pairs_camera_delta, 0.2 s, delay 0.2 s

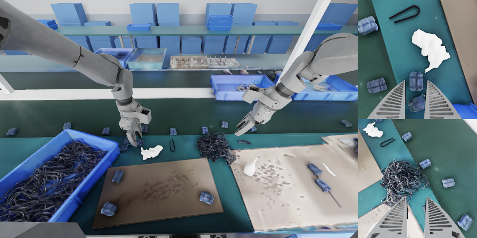R 281 49 672, -31 60 74, 44 -60 67, 44. L -211 106 732, 0 75 67, -24 65 -72, 48. Base. Camera 596, 0 -75 -67

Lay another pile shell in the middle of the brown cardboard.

R: position x=+0 y=+0 z=+0 grip=+1 | L: position x=+0 y=+5 z=+3 grip=+1 | base forward=+0 left=+0 turn_left=+0.0
